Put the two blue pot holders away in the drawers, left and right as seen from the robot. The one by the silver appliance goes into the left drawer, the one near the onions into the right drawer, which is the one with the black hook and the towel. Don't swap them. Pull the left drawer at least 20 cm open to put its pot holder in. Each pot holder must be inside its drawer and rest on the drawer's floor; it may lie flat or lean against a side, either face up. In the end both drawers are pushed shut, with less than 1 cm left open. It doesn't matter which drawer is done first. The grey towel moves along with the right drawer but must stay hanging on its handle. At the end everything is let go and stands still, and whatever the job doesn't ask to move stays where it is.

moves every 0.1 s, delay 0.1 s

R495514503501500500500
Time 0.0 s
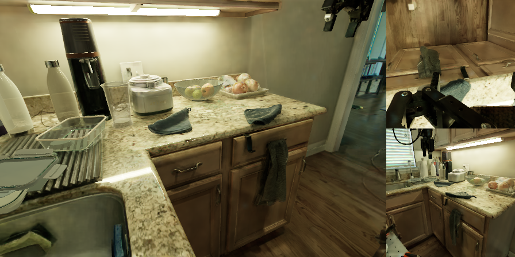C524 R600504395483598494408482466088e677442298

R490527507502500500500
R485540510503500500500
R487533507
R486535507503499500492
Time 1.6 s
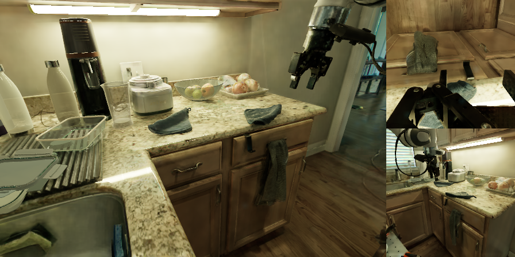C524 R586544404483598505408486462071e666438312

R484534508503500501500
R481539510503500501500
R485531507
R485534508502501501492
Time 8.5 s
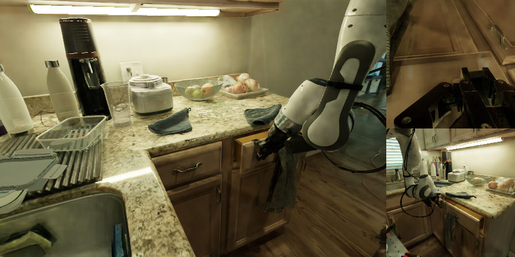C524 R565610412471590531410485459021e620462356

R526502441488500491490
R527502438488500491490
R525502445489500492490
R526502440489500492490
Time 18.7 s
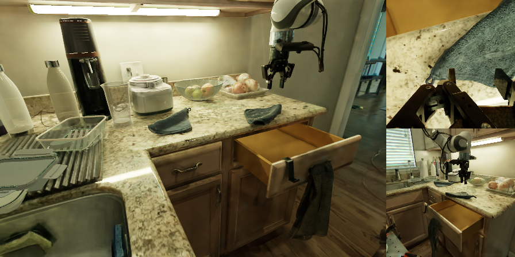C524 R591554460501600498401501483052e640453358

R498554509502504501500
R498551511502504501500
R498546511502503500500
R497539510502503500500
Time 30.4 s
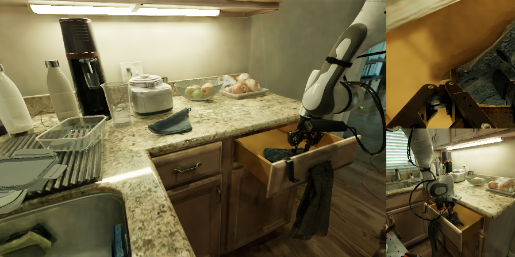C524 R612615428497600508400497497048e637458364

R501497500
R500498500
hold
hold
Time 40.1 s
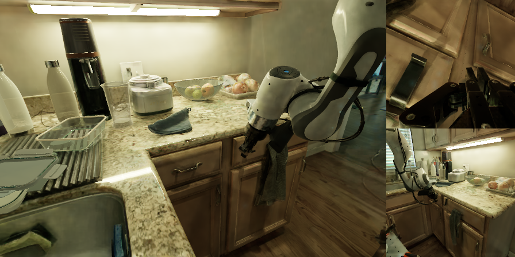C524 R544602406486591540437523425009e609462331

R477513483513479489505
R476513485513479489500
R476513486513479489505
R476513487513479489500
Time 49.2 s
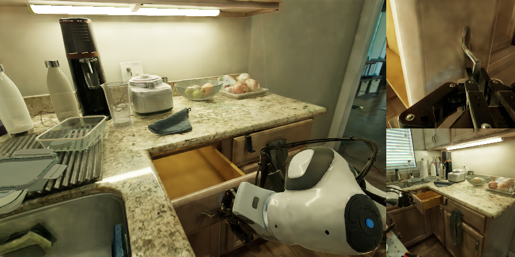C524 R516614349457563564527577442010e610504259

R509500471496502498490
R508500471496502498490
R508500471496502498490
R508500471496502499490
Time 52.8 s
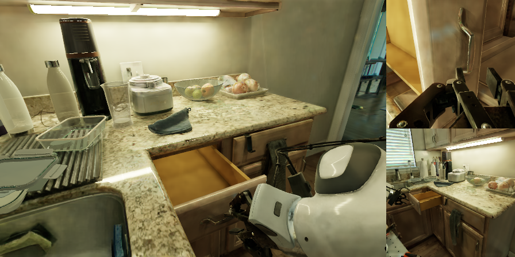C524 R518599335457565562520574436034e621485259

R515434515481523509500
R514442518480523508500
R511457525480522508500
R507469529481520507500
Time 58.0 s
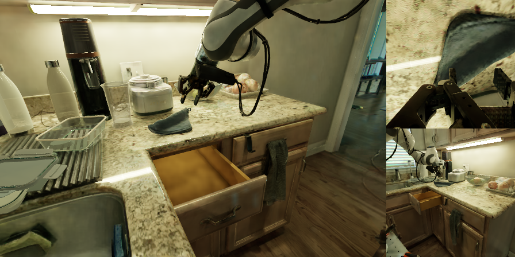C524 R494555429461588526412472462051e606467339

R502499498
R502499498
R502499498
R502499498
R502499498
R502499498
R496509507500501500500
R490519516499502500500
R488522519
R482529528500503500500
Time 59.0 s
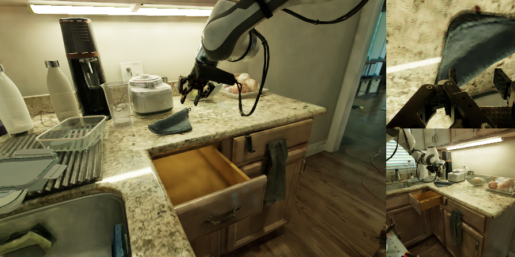C524 R494556429461589525411472463051e606468340

R476535533500503501500
R476531529501503501500
R474534531501503501500
R472536532501504501500
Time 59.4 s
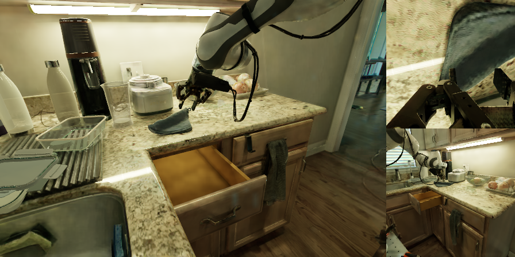C524 R491564436462589525411471466051e602475345

R475528526501503501500
R478525521
R481521515
R482519511
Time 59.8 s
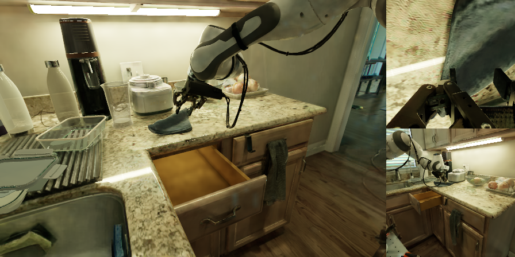C524 R487571442462589525410471468051e598486350

R483519509
R486516508501501500460
R489513507501501500460
R491509505501500500460
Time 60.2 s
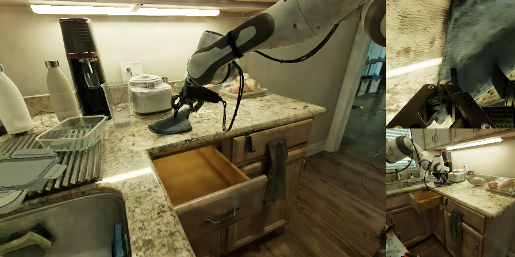C524 R484574443462589525410470469038e596490352

R493507504501500500462
R494506504501500500471
R494506503501500500471
R495507503501500500471
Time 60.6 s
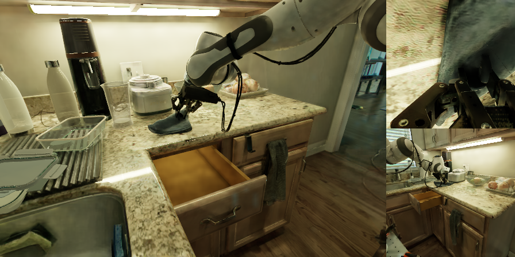C524 R483575444462589525410470468029e596492352

R496506502
R498504502
R499501502
hold
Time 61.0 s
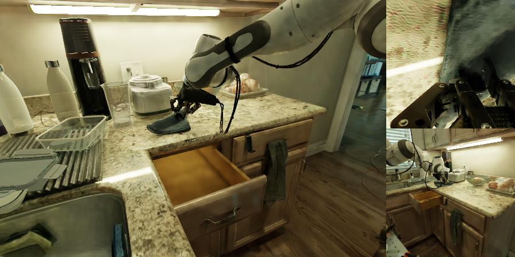C524 R482576444462589526410470468029e595494353

R510480493
R519460486
R521444472498500498490
R524435457497499496490
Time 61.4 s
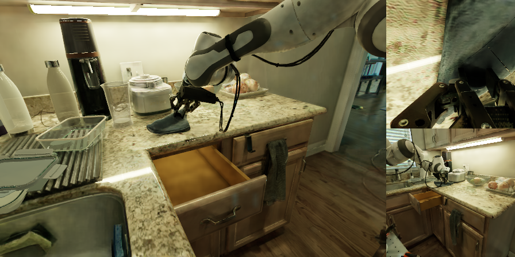C524 R482570444461588527410470468029e596490351

R523436440494498493490
R522456449495498494490
R521461446494498493490
R521463445494498492490
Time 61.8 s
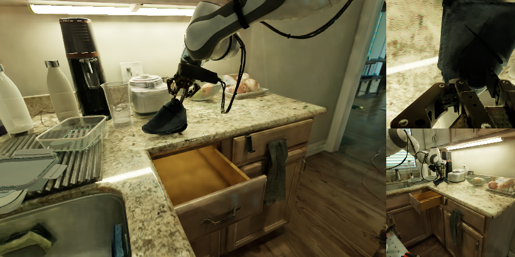C524 R482553431463590522410471467029e600478345

R520459440494498490490
R518467453495498493490
R518478469497499495490
R519491485499500497490
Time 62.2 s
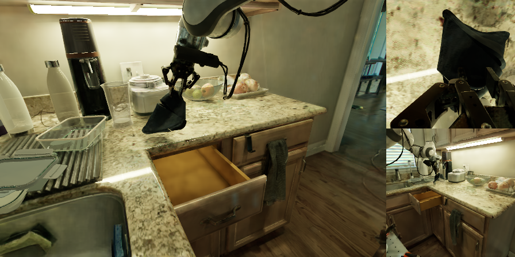C524 R483543417468593516409475466029e602472340

R519499494
R517501495
R515499494
R513499493
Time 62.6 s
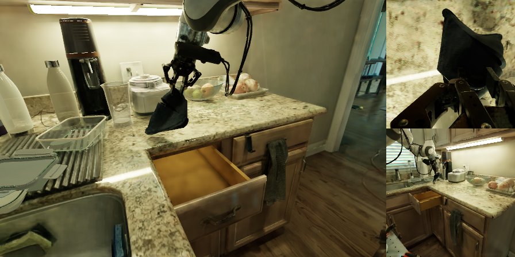C524 R484543418469594517409476466029e603470339

R512501493
R510506496
R507509499
R503509502
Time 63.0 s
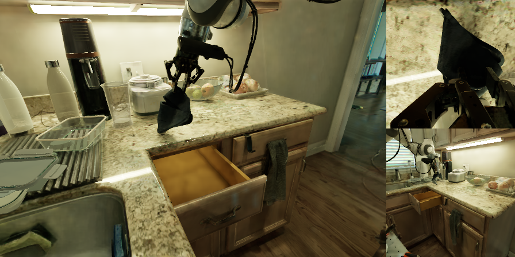C524 R488541415470594516409477466029e605467338

R500506503
R498503502
R497500502
R497499501
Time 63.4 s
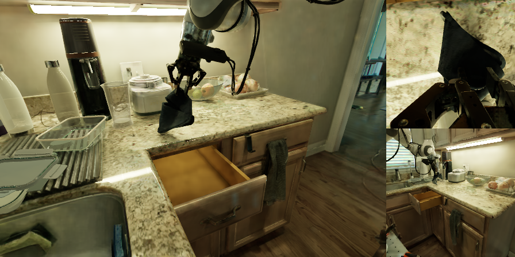C524 R488543416471594516408477467029e606467338

R497500501
R497500501
R498500501
R498500502
R498500502
R498500502
R498500502
R498500502
R500503487500498499490
R503505472500496499490
R506508458500495499490
R508507460499496499490
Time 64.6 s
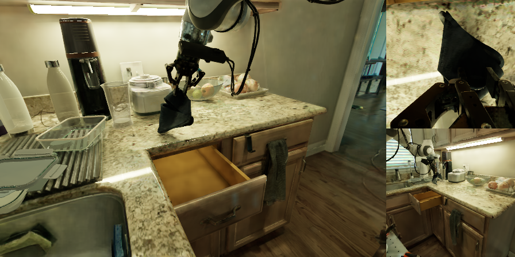C524 R487544412471594517409478464029e606466336

R514506455498496499490
R518505454498496499490
R521504449498495499490
R520503456498496499490
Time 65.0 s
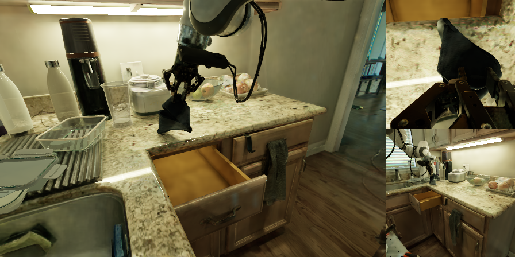C524 R487546400471594516411480459029e608463332

R520504453498496499490
R521505452498496500490
R521506448498495500490
R520505457498496500490
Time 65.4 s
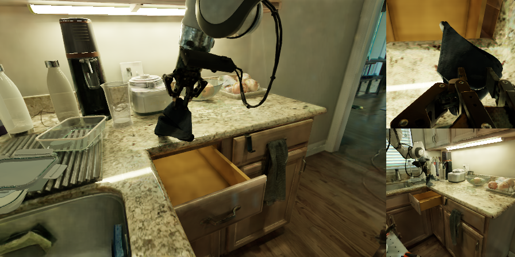C524 R489548389472595515413481455029e611459328

R520509457498497499490
R520513457498497499490
R519516458498497499490
R518524460498497500490
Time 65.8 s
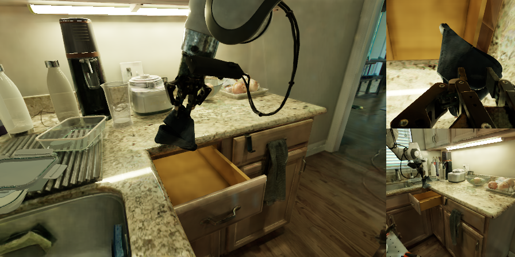C524 R491552378472595513415482451029e614456324

R518530464498497500490
R518530470
R516535477
R514539482
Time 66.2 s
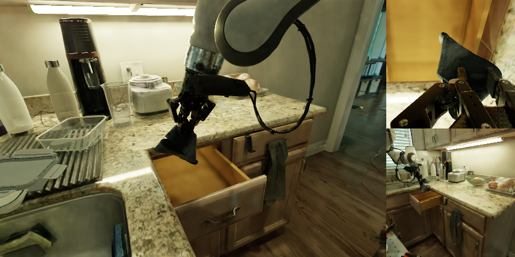C524 R493561369472595512416482449029e614456323

R512543485
R511548491
R510551495
R509545499
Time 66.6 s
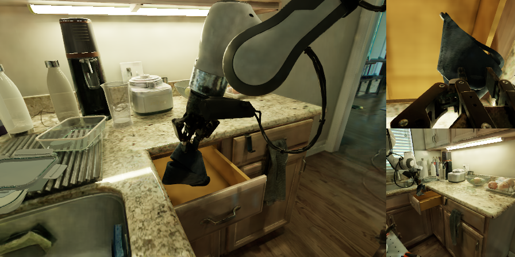C524 R496574366473595512416483448029e611458322

R514536512
R518528524
R521521531
R524519535
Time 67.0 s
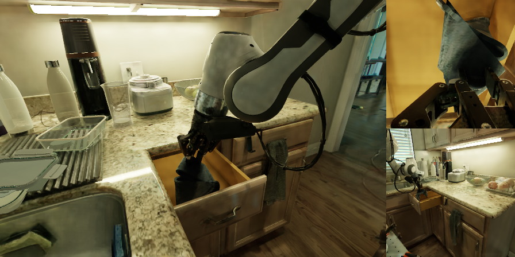C524 R499585372473595513415483450029e607462325

R525519535
R524519532
R523522531
R523524531
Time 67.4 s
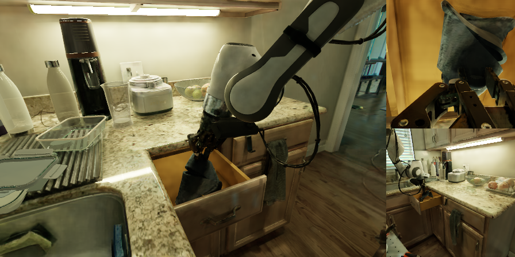C524 R505590384473595513415482450029e607464331

R521523528
R520526528
R520528527
R517527524
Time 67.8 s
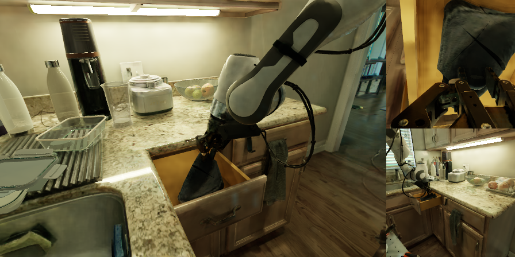C524 R511597394473596512415482450029e606466337

R509525506
R500522488
R492521473
R490521466
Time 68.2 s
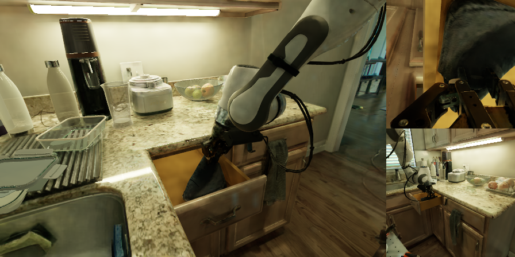C524 R513604395473596512416482449029e604469340

R493515475
R496516479
R498516483
R499516485
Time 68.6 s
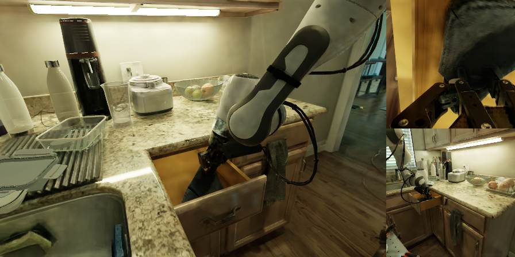C524 R510609388472595511417482447029e602472338

R499513488
R499512490
R499511492
R499511492
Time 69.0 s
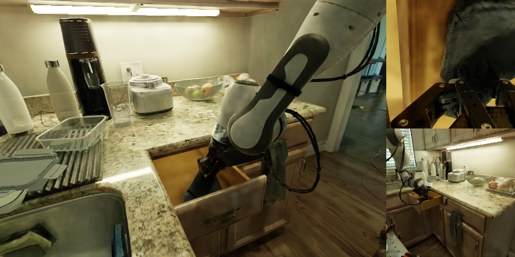C524 R510612385472595511417482447029e600474338

R499511493
R500512492
R500513492
R499512492
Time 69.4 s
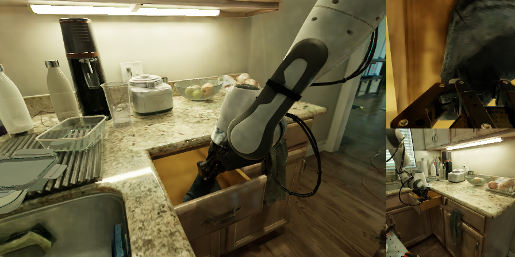C524 R510615383472595511417482447029e599475338

R499509494499502500519
R499506496499502500519
R500504497499502500519
R501503498499502501513
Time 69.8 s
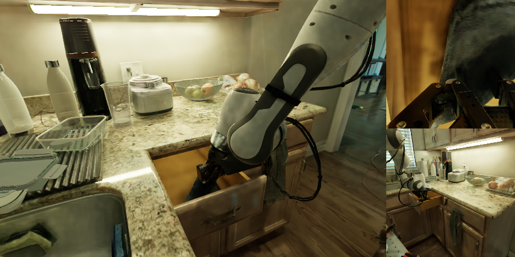C524 R509616382472595511417482447045e598476337

R501502499
R501502499
R501502498
R501501499
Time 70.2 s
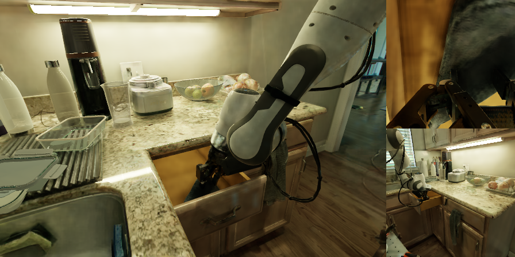C524 R509617382472595511416481449048e598476337

hold
hold
hold
hold
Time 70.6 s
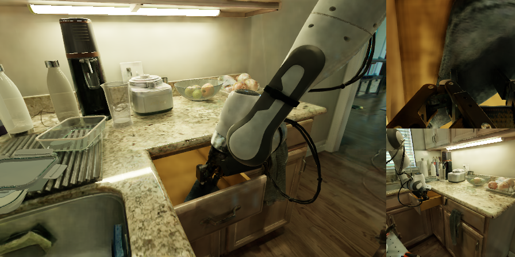C524 R509617382472595511416481450048e598477337

hold
hold
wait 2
R508477496500500499500
R514454493
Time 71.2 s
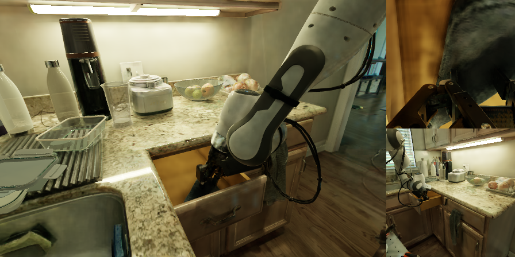C524 R509617382472595511416481449048e599475336

R515432484502503494500
R516418475503505489500
R515435474502506489500
R515441465502508488500
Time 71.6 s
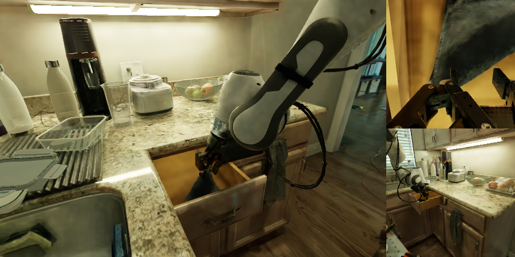C524 R509598379476596515415487449048e603467327

R519450464503509486500
R522462462504509487487
R522471457503508491487
R522480458502507494489
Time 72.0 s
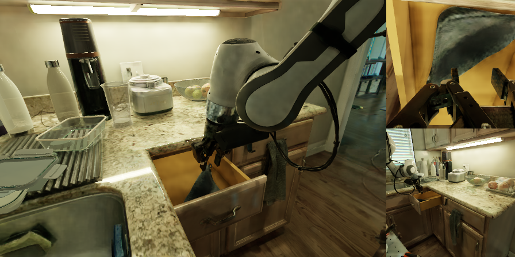C524 R510586367486597519412497453036e609460317

R525489458502506495485
R527493459501506496486
R527494457501506497489
R524494467501505498500
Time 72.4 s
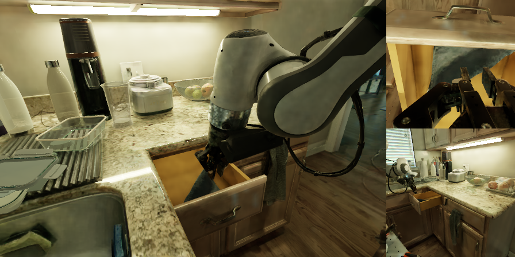C524 R514586353489597520411499455021e613457311

R523494466501505499487
R523494465501505499487
R523495461501505500489
R519494470501504500500
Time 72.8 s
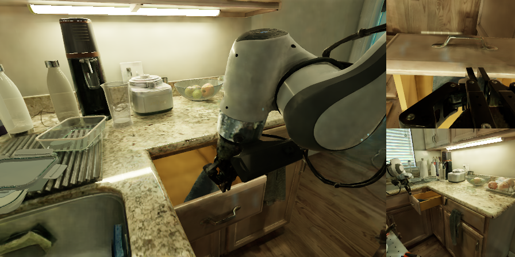C524 R519587341491597520410500456008e617455307

R517503472501504500492
R516511475502504501492
R513512481502504501492
R510523488502503501500
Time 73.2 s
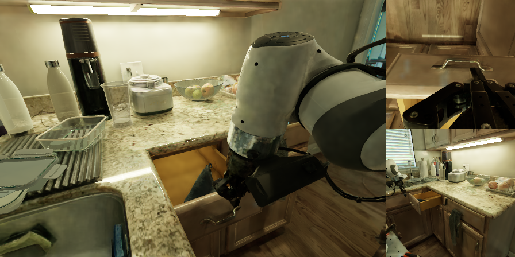C524 R523590332491598520410501457000e618454304

R506533495502503501500
R503538500502503501500
R501544503502504501500
R499547504501504500500
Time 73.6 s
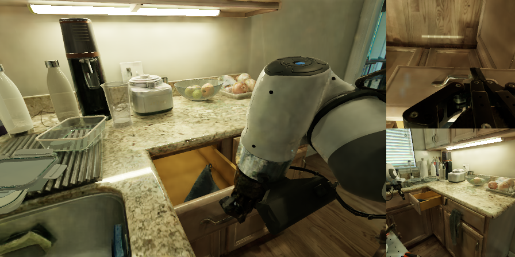C524 R524598330491597521410501457000e615457302

R497548505501504500500
R493544510501503501500
R488539514501503501500
R483526522
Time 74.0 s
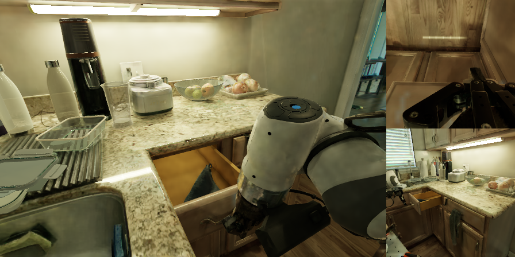C524 R526613331491597521409501458000e607465301

R480514528
R476504536
R474499542502501501500
R478499537
